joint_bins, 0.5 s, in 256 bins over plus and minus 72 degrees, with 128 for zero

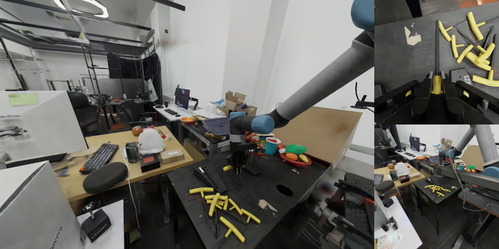R joints -196 -53 108 -129 -86 187, 533 5 126, -24 14 -96, 41 91 3, 13. Camera 332 527 568, 71 -61 -36, -65 -76 1

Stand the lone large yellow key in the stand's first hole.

137 131 132 67 120 126 1
